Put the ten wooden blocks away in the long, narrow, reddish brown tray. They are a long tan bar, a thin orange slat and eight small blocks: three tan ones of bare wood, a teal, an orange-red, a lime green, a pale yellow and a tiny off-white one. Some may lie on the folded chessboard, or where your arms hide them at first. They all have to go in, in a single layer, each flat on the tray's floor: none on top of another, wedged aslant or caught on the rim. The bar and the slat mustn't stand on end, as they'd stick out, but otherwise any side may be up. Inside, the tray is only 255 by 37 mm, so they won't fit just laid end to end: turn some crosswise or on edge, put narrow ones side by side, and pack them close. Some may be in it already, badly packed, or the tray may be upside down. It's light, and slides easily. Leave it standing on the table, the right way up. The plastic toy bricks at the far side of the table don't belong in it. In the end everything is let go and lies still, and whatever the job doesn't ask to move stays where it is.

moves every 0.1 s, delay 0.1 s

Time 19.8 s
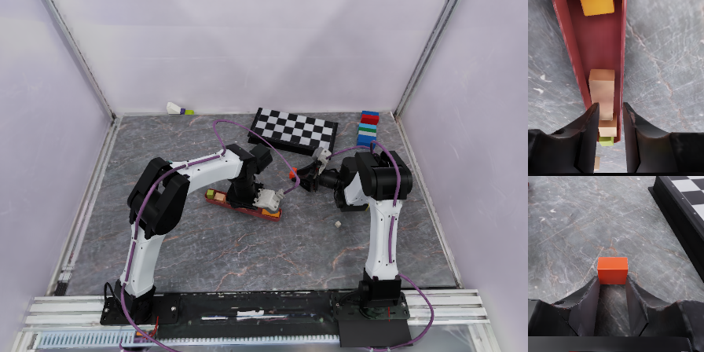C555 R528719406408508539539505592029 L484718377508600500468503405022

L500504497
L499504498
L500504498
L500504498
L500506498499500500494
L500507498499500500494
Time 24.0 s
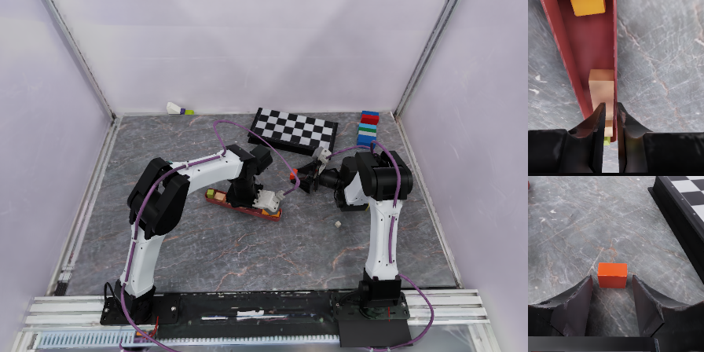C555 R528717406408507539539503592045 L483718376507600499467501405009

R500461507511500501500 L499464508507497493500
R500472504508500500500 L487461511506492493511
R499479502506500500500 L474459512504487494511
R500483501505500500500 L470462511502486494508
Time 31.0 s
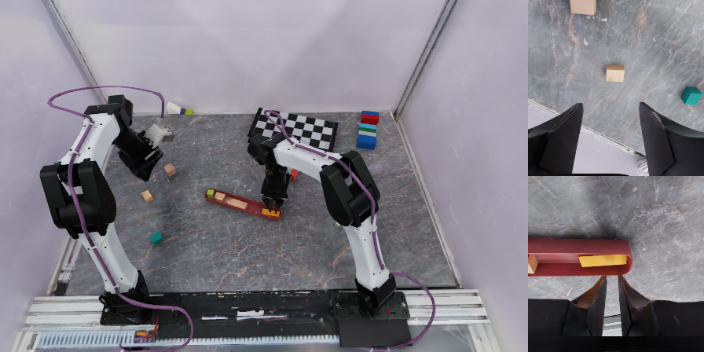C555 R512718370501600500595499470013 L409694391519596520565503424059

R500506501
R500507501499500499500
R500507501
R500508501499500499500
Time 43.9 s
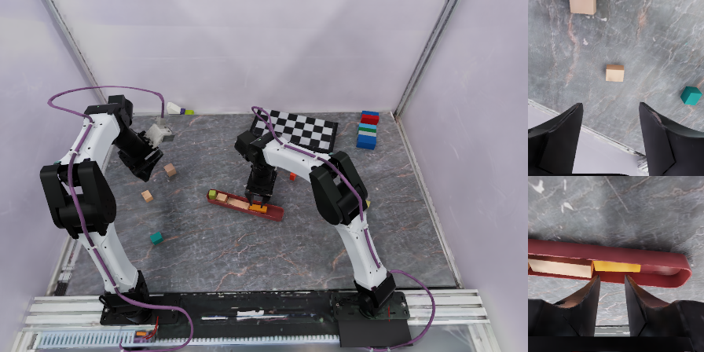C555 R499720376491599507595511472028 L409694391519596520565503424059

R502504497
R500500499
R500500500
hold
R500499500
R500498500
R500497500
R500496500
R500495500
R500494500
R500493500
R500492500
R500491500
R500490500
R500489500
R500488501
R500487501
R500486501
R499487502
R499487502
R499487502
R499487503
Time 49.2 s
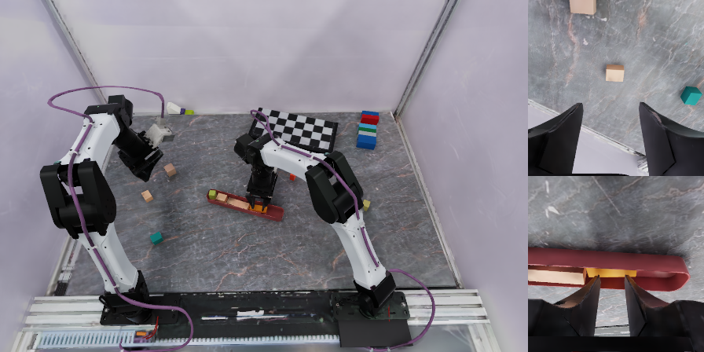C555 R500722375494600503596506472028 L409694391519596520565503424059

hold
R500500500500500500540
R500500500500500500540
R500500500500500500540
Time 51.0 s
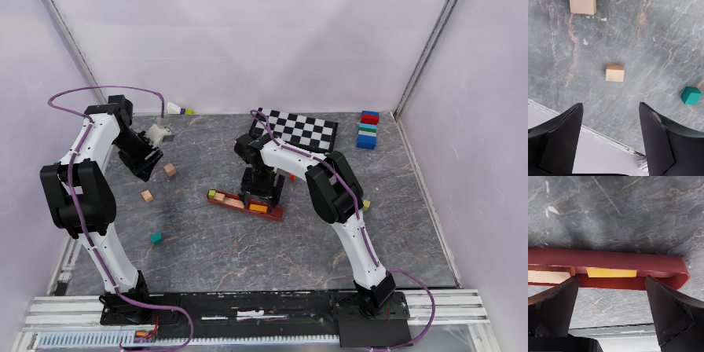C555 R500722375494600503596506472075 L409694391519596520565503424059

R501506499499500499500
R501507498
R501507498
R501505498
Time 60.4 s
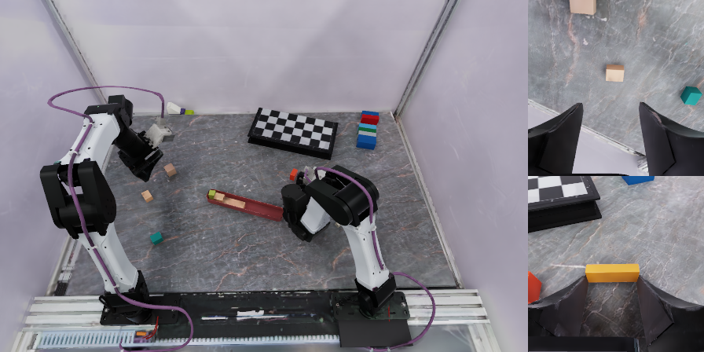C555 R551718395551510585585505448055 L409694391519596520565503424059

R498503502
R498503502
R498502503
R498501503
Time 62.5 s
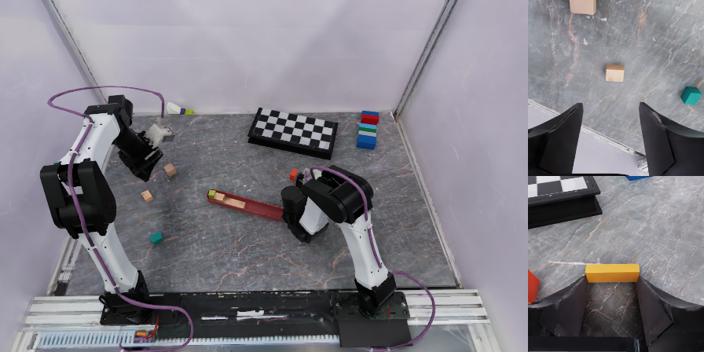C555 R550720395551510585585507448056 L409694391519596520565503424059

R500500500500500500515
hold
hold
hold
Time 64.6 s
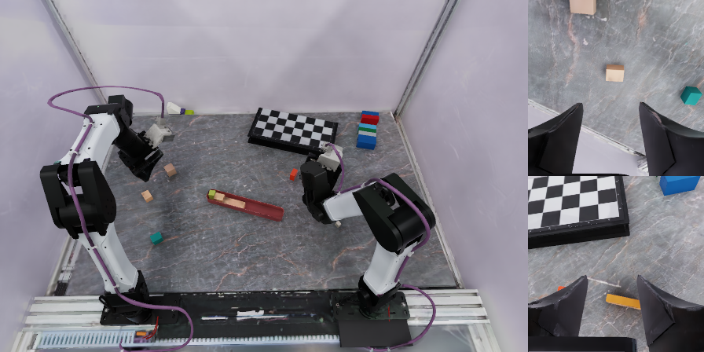C555 R550705401521531593595518473054 L409694391519596520565503424059

R490512490476472502492
R488506493477472501495
R488501494478472501492
R488500493479472500495
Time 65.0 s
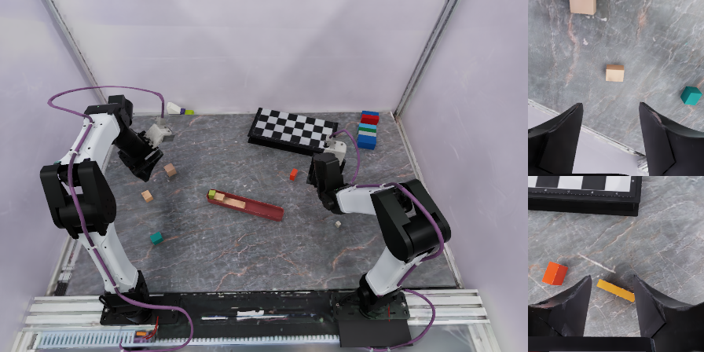C555 R551709401504549587598515487046 L409694391519596520565503424059

R489500490479472499492
R490500488479472498495
R490501488479472497492
R492503488479472496495
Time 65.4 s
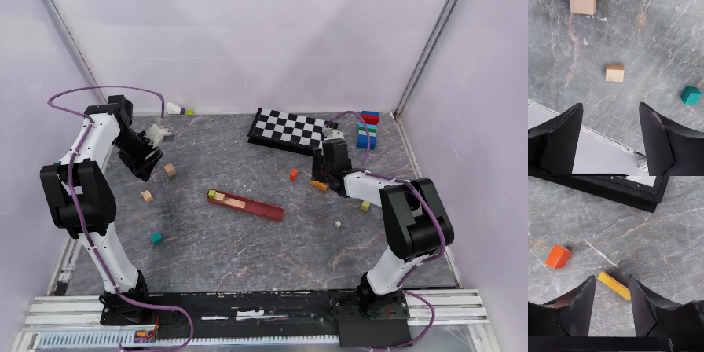C555 R549708402487564576599512507038 L409694391519596520565503424059

R493508486478472494493
R495512483476472493500
R496510482477473492500
R496508482477473492500
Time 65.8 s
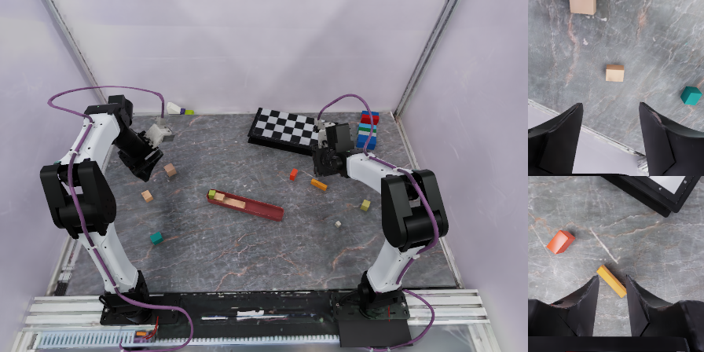C555 R548708404476578558595507530030 L409694391519596520565503424059

R497507481478474491500
R498507480478474491500
R500506479479474490500
R500505479479474490500
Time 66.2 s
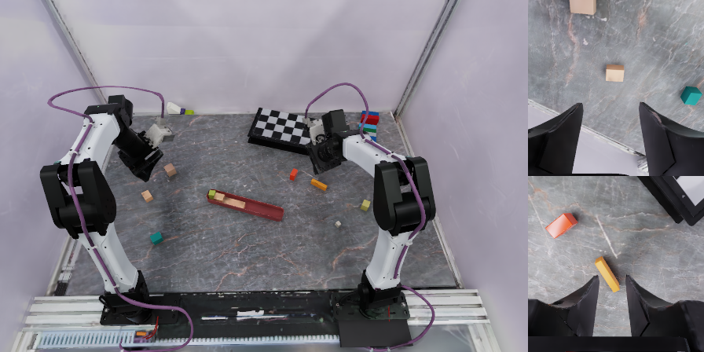C555 R547709404474588541588504547030 L409694391519596520565503424059

R500504479479475489500
R500503479480475488500
R501503478480475487500
R500503476481475486500
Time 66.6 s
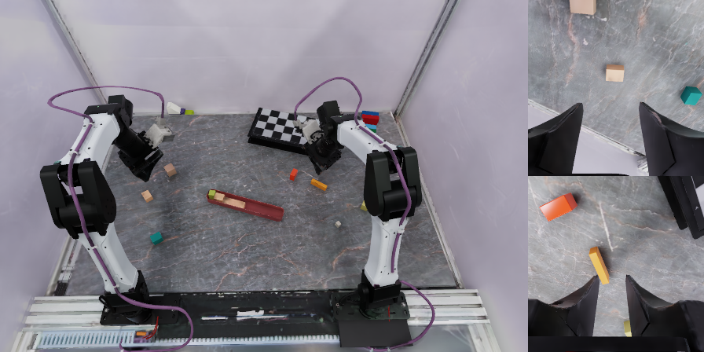C555 R548710405478595523577502564030 L409694391519596520565503424059

R499505477483478488500
R501507478485482489500
R502506480488487492500
R501505483491492495500
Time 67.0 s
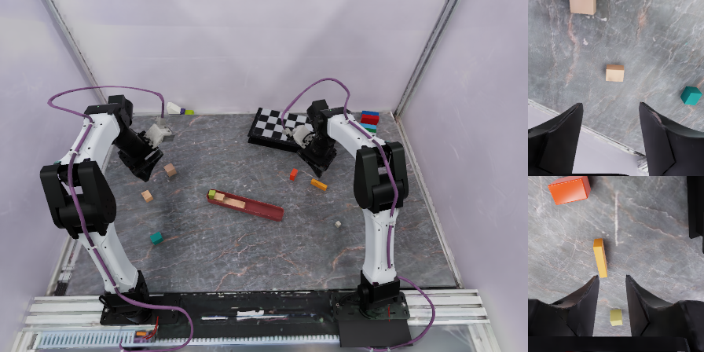C555 R547713402486599509564502577030 L409694391519596520565503424059

R500505486493495497500
R498502488495496499500
R497502489495497500500
R496501488495498500500
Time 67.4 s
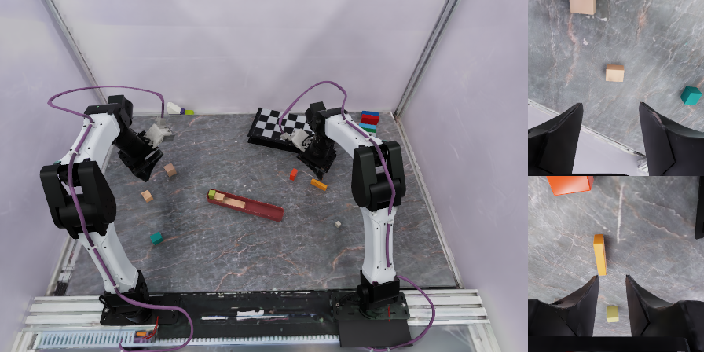C555 R548714402490599506561502579030 L409694391519596520565503424059

R496501488495498500500
R496501488495498500500
R496501488495498500500
R497501489496498500500
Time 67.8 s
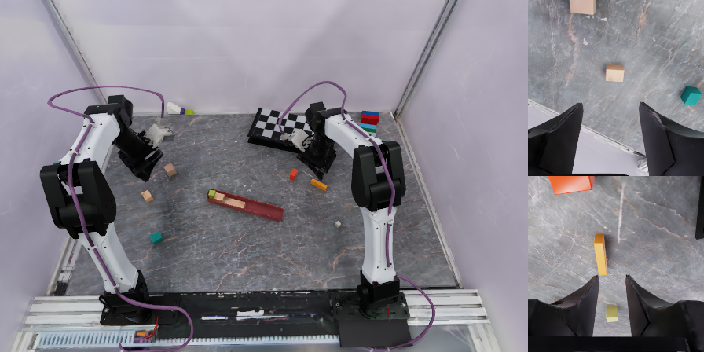C555 R548714401490599505560503580030 L409694391519596520565503424059

R497501492497499500500
R499501495
R500501496
R501501498
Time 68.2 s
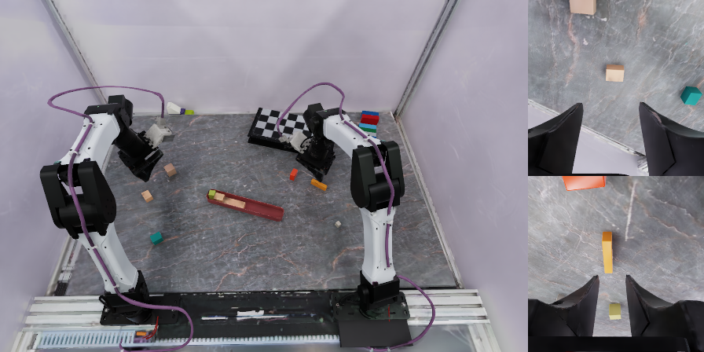C555 R547714399490600502559504581030 L409694391519596520565503424059

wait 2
R499503498
R499505497
R498508497
R496509499500500501500
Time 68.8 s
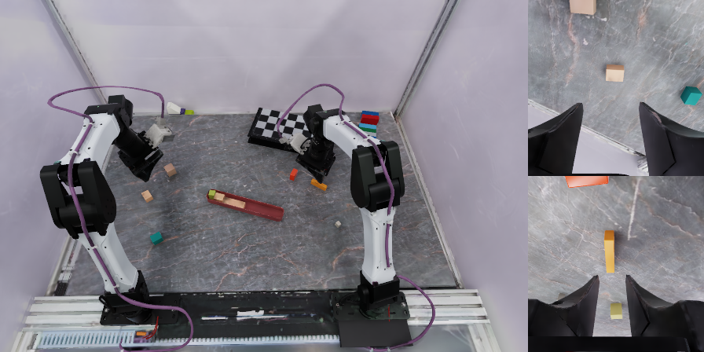C555 R548715398491600501559505581030 L409694391519596520565503424059

R495507502
R495507504
R495510504
R496510503
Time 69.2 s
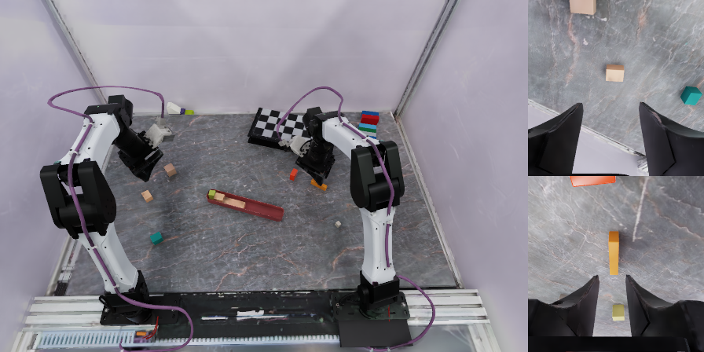C555 R548717397491600500559506581030 L409694391519596520565503424059

R496511504
R496512505
R496511505
R496511505
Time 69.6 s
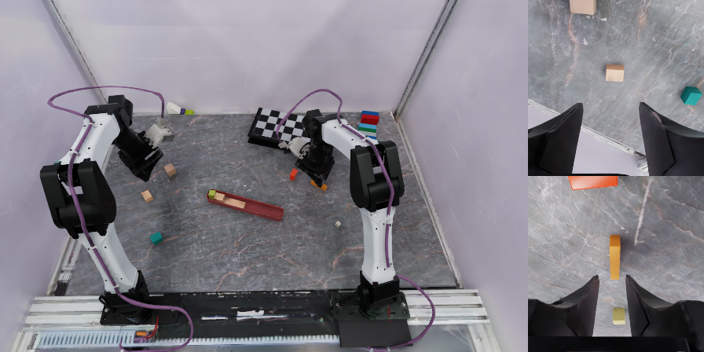C555 R548719397491600500559505581030 L409694391519596520565503424059

R496511505
R496510504
R496510504
R496508504
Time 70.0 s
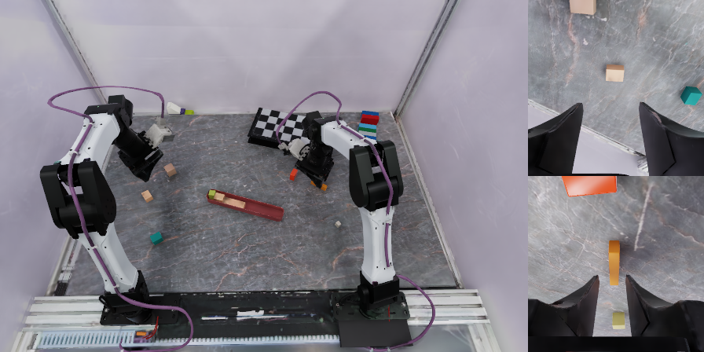C555 R547721397491600500559505581030 L409694391519596520565503424059

R496506505
R496505504
R496504504
R496504504
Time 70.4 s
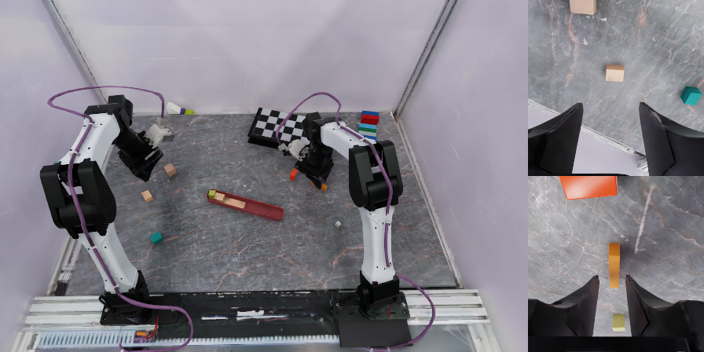C555 R547721397491600500559505581030 L409694391519596520565503424059

R496504504
R497504503
R498503502
hold
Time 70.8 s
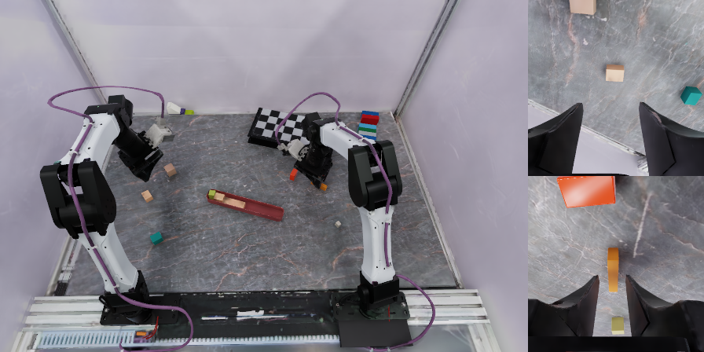C555 R547722398490600501558505581030 L409694391519596520565503424059

hold
hold
hold
hold
R500499499500500500476
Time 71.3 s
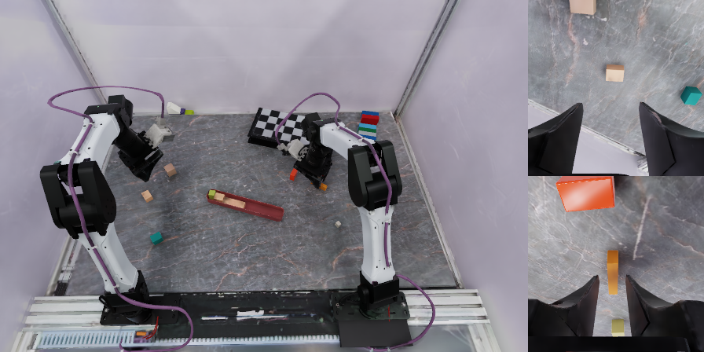C555 R546723398490599501559505581030 L409694391519596520565503424059

R500499499500499500476
R500499499500499500483
R500499499
R501499500
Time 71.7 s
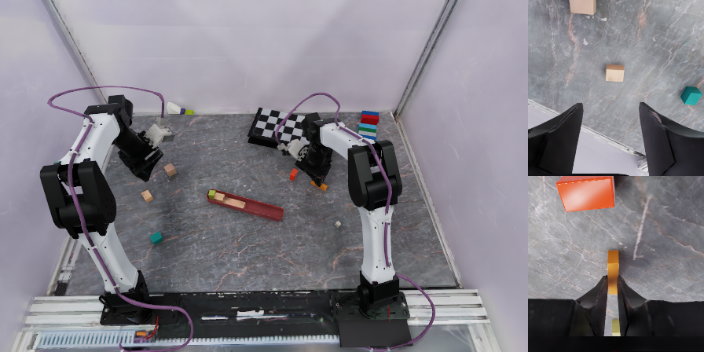C555 R546723398490599501559505581010 L409694391519596520565503424059

R501499499
R500496500501499500490
R500492501502500500490
R499489502503500500504
R498485502504499501500
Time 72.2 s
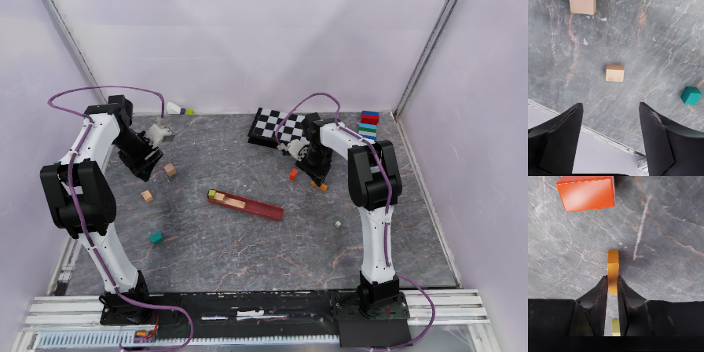C555 R546723398490599501559505581010 L409694391519596520565503424059

R487476498504498500490
R476467494505496500490
R465462490504495500490
R461459487504495500504
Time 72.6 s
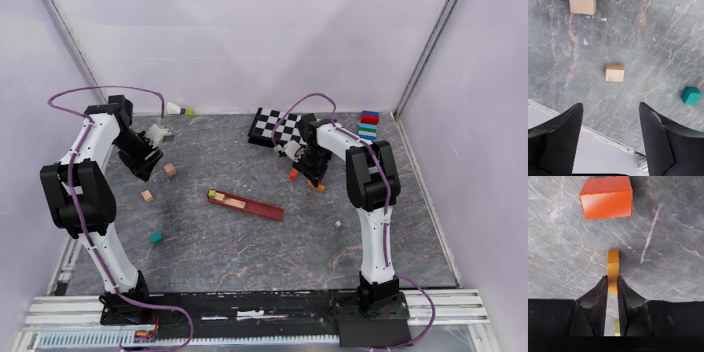C555 R540721395490599500555505584010 L409694391519596520565503424059

R461458488503496499490
R476464494504499499500
R476466494503499499490
R474470491502499498490
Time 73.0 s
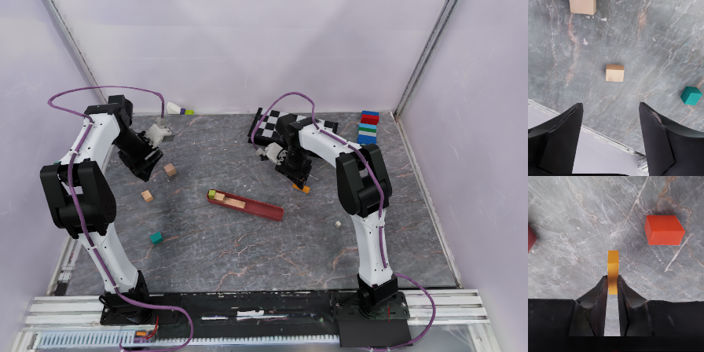C555 R528716390490599499549506587010 L409694391519596520565503424059

R467470488502498498490
R472474491503498499490
R472482488501498498490
R474487488500499497490
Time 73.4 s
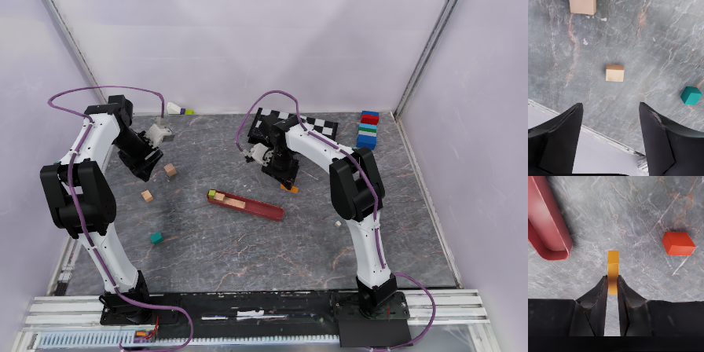C555 R518711386490599499544505590010 L409694391519596520565503424059

R467486488500498496490
R474490492500498497490
R472495488499498496490
R477497488499499496490
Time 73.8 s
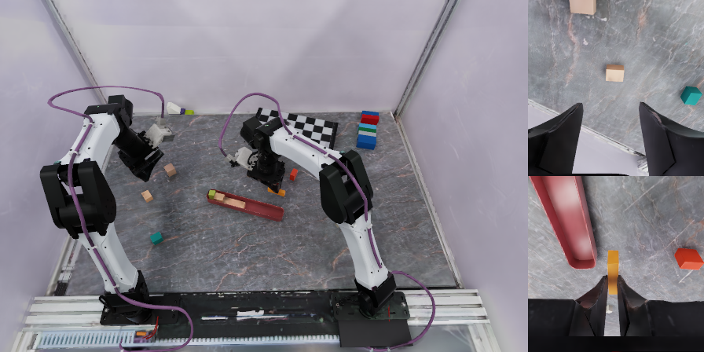C555 R507709380491600498539506592010 L409694391519596520565503424059

R476497490500499496490
R477497491500499496490
R485495495501499497490
R490497498
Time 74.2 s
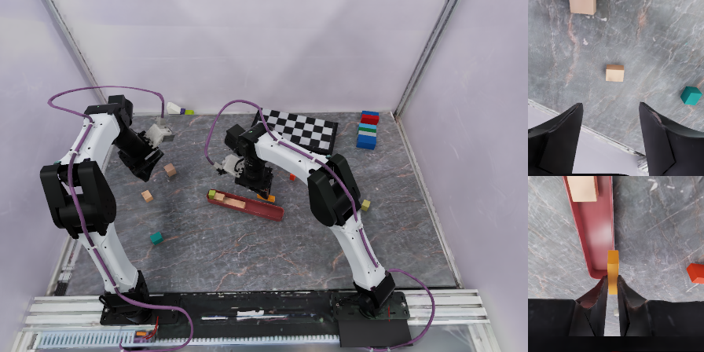C555 R500711377493600496536506593010 L409694391519596520565503424059

R495498500501501497490
R494499501501501497490
R493500501
R493499500
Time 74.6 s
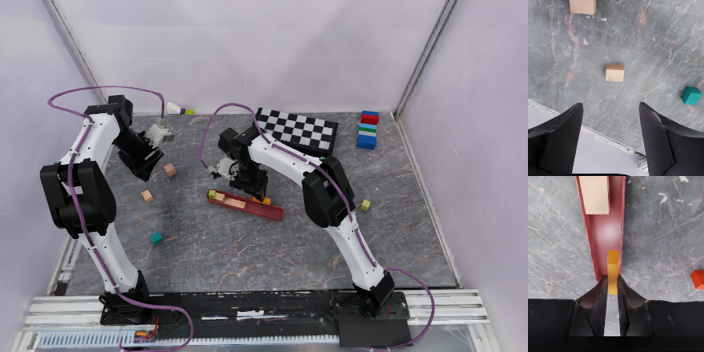C555 R497712375494600495535507593010 L409694391519596520565503424059

R494497500
R496495503
R497497504502501499490
R499499504
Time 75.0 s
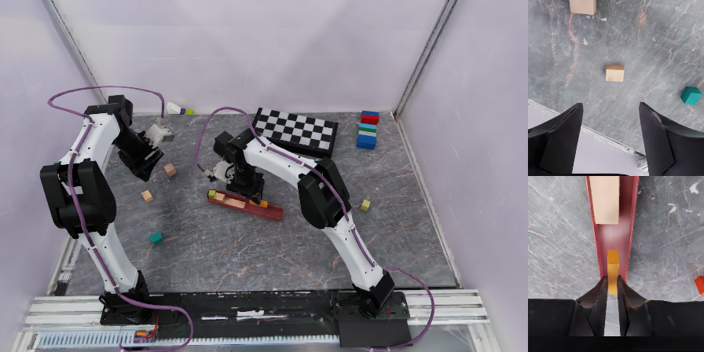C555 R495713374495600494535507593010 L409694391519596520565503424059

R500499505
R500498505
R500497505
R500497505
R500497505
R500497505
R500497505
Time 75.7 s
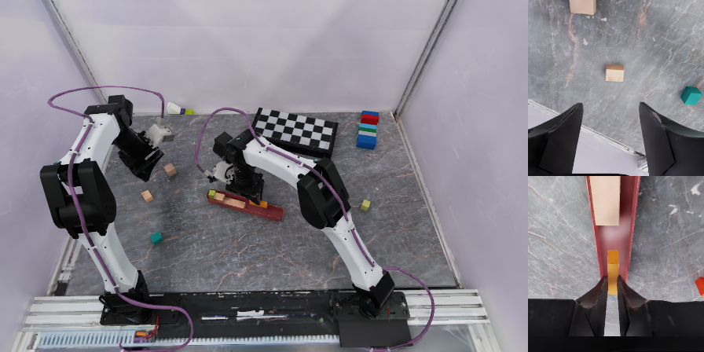C555 R494714374495600494535507593010 L409694391519596520565503424059

R500497504
R500497503
R501498501
hold
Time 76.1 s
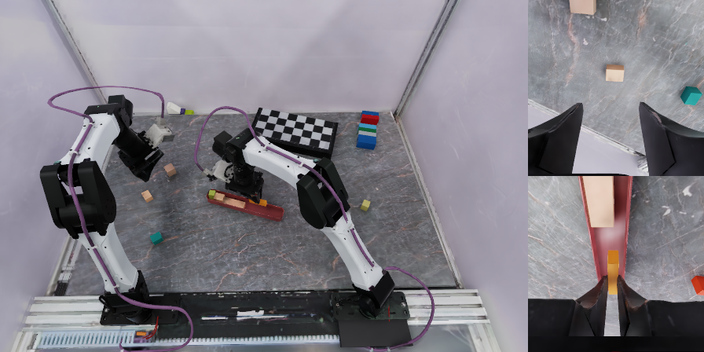C555 R494713375495600496536505593010 L409694391519596520565503424059

hold
hold
hold
hold
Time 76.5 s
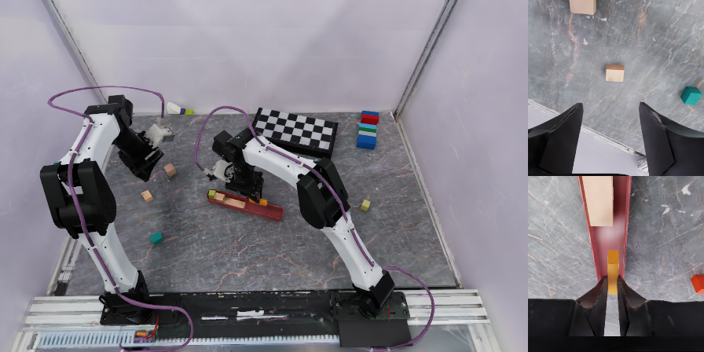C555 R494713375496600496536505593010 L409694391519596520565503424059

hold
R500502500
R500505500
R500508501
R500510501
R500511501
R500513502
R501515502500499500490
R501515502
R501515502
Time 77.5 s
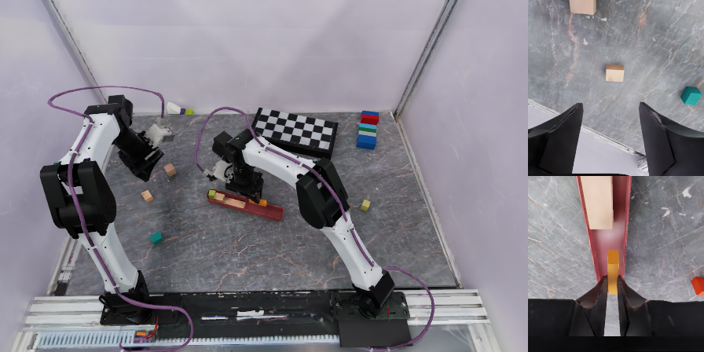C555 R494714375496600496536505593010 L409694391519596520565503424059

R500515503
R499513505
R498512505
R498510506
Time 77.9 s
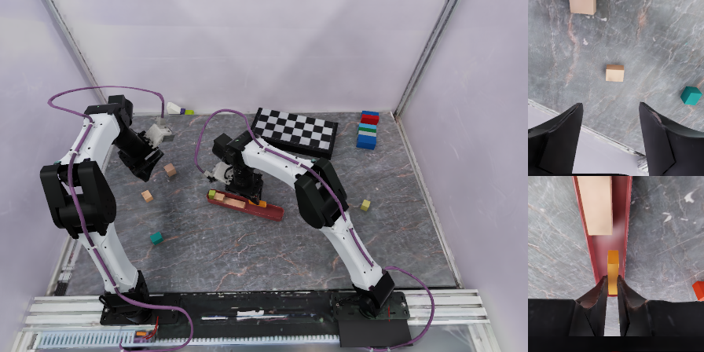C555 R494717375496600496536505593010 L409694391519596520565503424059

R496507508
R494502510
R494499510503499502490
R497499508
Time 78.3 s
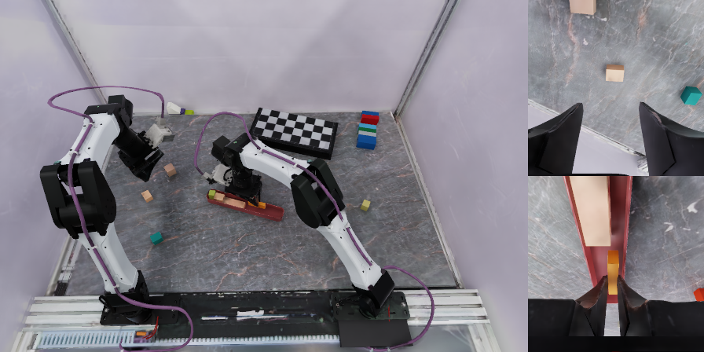C555 R493719376497600495536506593010 L409694391519596520565503424059

R499500505
R500500505
R499500504
R499500504
R499500504
R499500504
R499500504
R499500503
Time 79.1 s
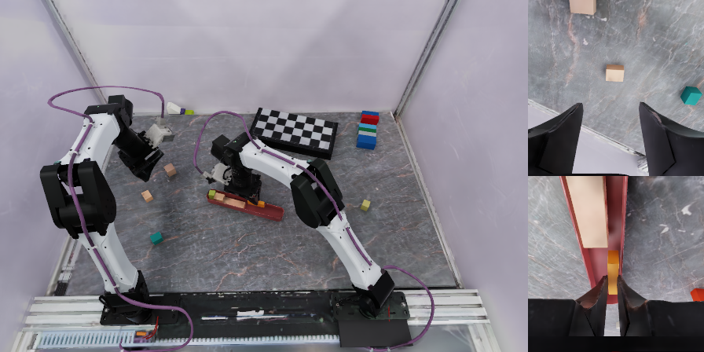C555 R493719377497600496535505593010 L409694391519596520565503424059

R498500502
hold
hold
hold
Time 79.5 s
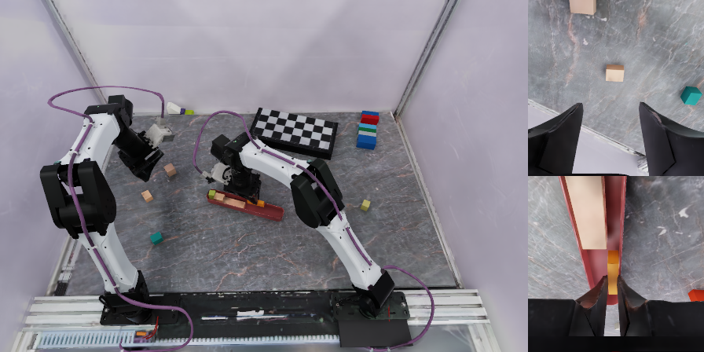C555 R492719377496600497535504594010 L409694391519596520565503424059

hold
R499500501
R497500502
R495500502
R494500501
R497500499
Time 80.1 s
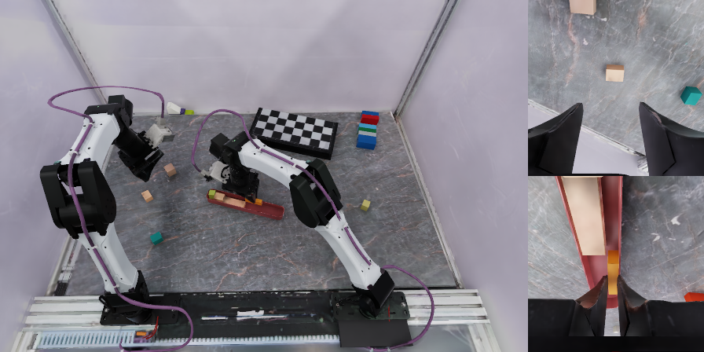C555 R490719380494600498535503594010 L409694391519596520565503424059

R498499497497501498490
R498499495497501498490
R498499494497501498490
R498499493497500498490
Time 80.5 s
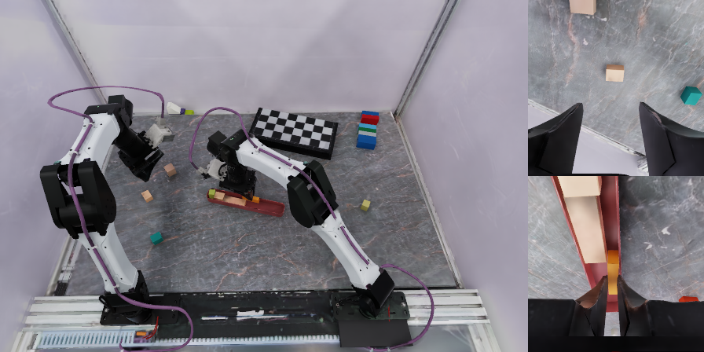C555 R488719382494600499535503594010 L409694391519596520565503424059

R496499493497500497490
R496499493497500498490
R495499492497500498490
R496500490496501497490
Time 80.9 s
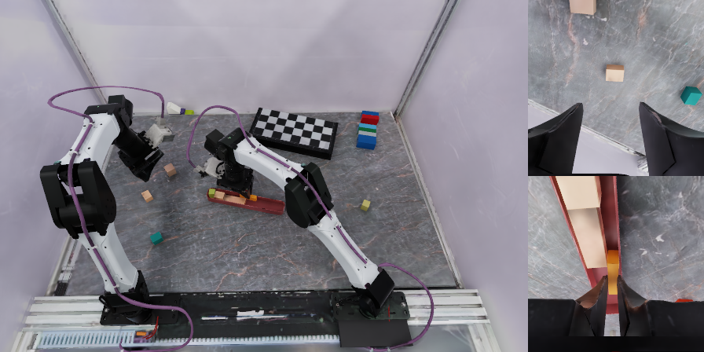C555 R486719383493600499534503594010 L409694391519596520565503424059

R496499491497501497490
R495500491497501497490
R497500489496501497490
R497499489496501497504
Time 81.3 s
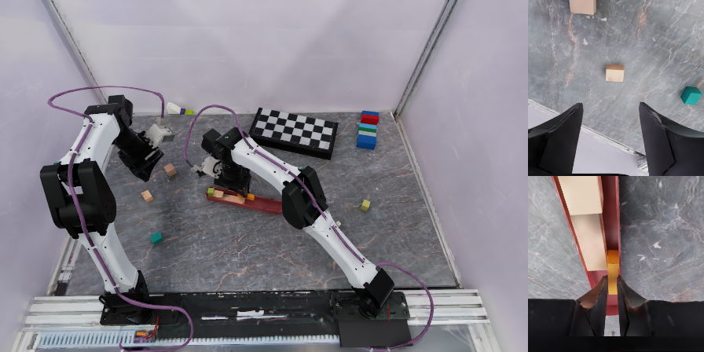C555 R483719384493600500534503594010 L409694391519596520565503424059

R497499489496501497500
R497500488495502496490
R501500486496502497490
R502500486496502497490
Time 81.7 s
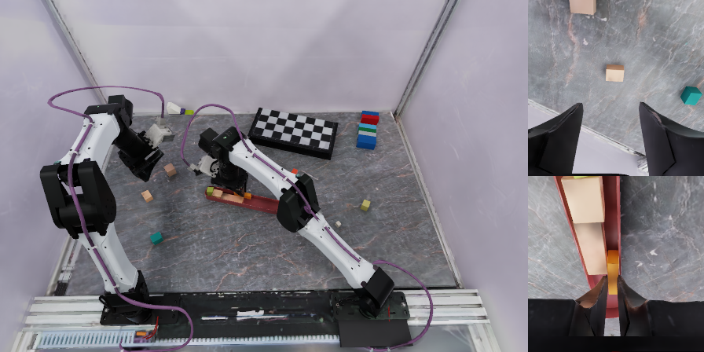C555 R481719385492600501534502594010 L409694391519596520565503424059

R503499487496501497490
R502499488497501498490
R501499489497501498490
R501499489497501498490
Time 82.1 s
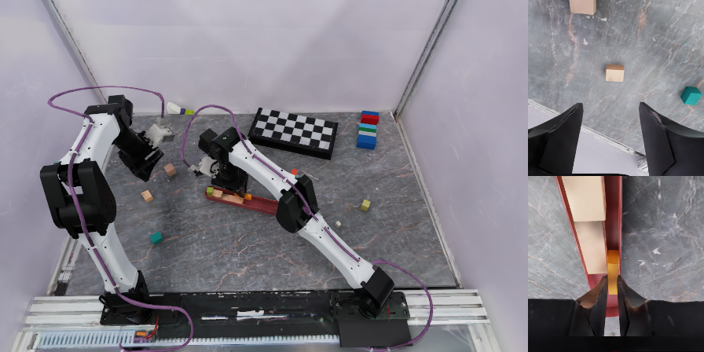C555 R482719384493600500534503594010 L409694391519596520565503424059

R501499490497501498490
R500499493
R500499496
hold
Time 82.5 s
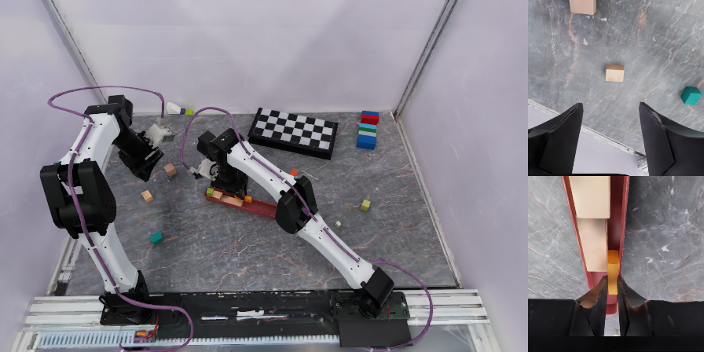C555 R482719381495600498534504594010 L409694391519596520565503424059

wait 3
R500499502
R499498502
R497498502501500502490
R495497503501500503490
R492497504502501504490
R490497505502501505490
R487497506502501506490
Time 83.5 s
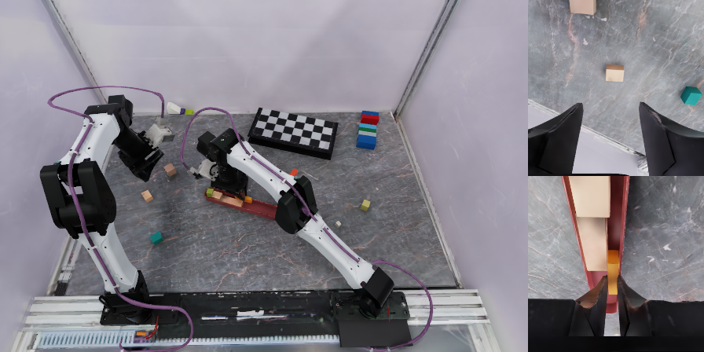C555 R482719381495600498535504594010 L409694391519596520565503424059

R485497507503501507490
R484497508503501508490
R483496508503501508490
R483496508503500508490
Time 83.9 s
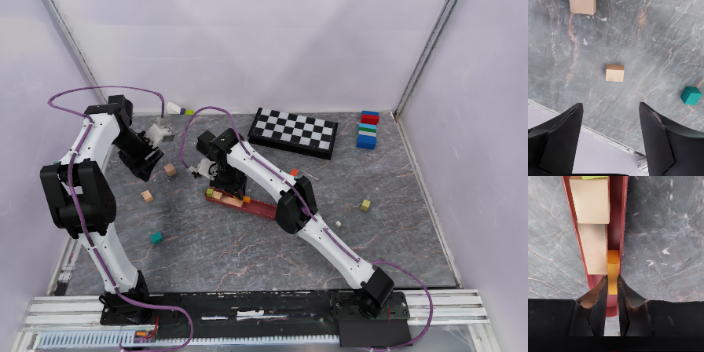C555 R480719382492600498536505593010 L409694391519596520565503424059

R482495508504500508490
R482495509504500508490
R482495509504500508490
R482494508504500508490
